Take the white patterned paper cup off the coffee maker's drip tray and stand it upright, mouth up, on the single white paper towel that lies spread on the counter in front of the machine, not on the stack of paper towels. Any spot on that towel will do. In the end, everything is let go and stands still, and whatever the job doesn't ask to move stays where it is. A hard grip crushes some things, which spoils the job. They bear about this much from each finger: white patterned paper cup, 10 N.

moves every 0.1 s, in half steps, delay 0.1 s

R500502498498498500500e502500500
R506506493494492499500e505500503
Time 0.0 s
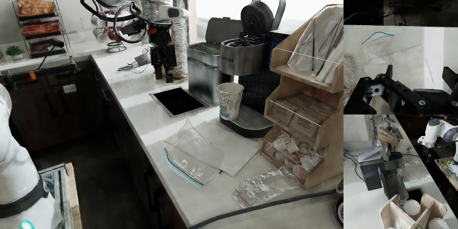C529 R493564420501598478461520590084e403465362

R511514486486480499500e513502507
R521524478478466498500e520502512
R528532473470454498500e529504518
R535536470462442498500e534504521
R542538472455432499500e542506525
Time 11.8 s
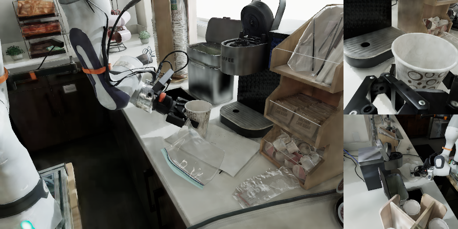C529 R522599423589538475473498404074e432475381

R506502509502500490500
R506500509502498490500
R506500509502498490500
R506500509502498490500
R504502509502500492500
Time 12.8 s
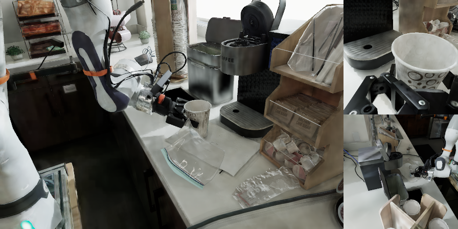C529 R522600424591534475473500404074e433477384

hold
hold
hold
hold
hold
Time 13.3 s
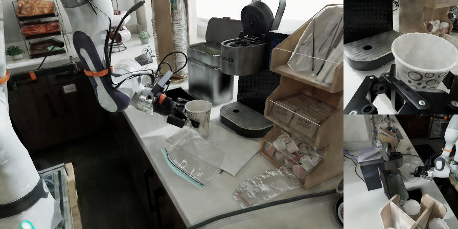C529 R523600424591534475473500404074e433477384

R498500500500498502510
R496500501500498502510
R494500501500498502508
R490500500
R480500500
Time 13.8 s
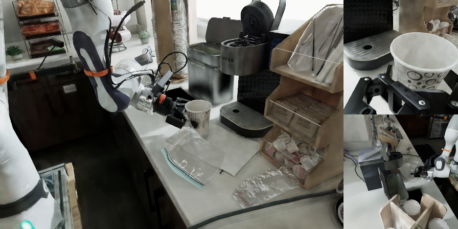C529 R522600424591534475473500404084e433477384

R469500500
R454498503
R442496502
R425482507
R419470508
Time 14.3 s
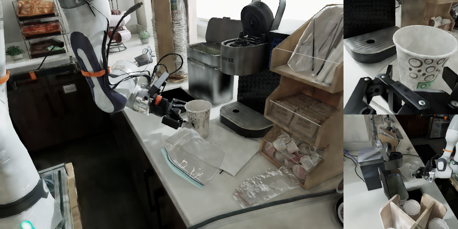C529 R518602426591536477475500403084e432477384

R428460504
R432426502499504494500
R434398503497504493500
R450406496497504495500
R466426489495502495500
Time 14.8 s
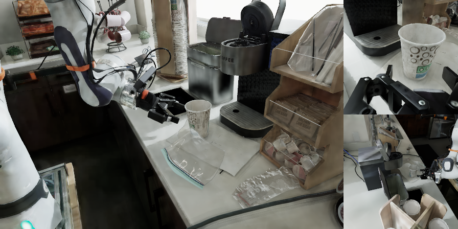C529 R507596431590537477475502403084e425473383

R480454480493502496500
R487476475492504498500
R488488477494504501500
R489488482494504501500
R491486486
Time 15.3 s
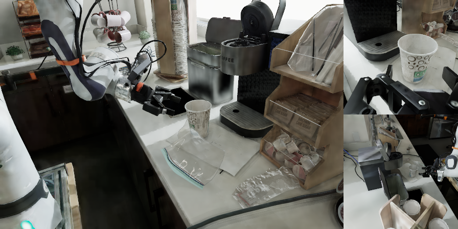C529 R504590431590535476474502403084e419471380

R494486491
R497490493
R501494494
R503500496
hold
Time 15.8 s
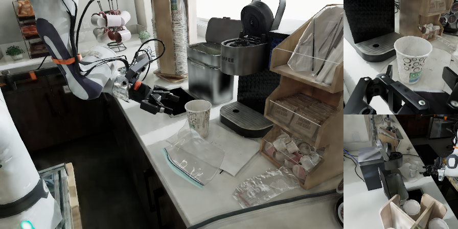C529 R503588429590534475473500404084e417470379

hold
R501504504
R501504504
R501504504
R502504502
